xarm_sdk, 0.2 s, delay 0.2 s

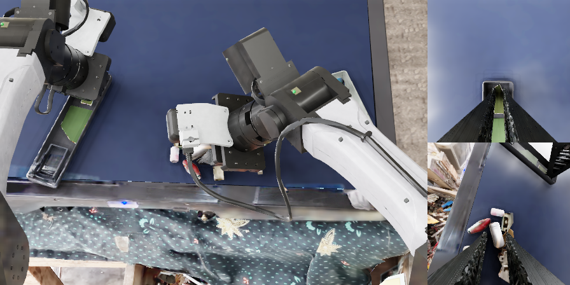R 442 76 126, 15 60 -79, 96 11 26, 32. L 564 248 124, 41 -15 -90, -33 -94 1, 15. Camera -15 21 940, 50 5 -87, 1 -100 -5
right.set_servo_cartesian([442.1, 76.0, 126.0, 161.7, -34.0, 107.0])
right.set_gripper_position(291)
left.set_servo_cartesian([563.8, 247.9, 124.3, 179.4, -25.6, -18.9])
left.set_gripper_position(134)

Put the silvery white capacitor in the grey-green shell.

right.set_servo_cartesian([443.2, 76.8, 124.0, 161.6, -34.0, 107.0])
right.set_gripper_position(289)
left.set_gripper_position(115)
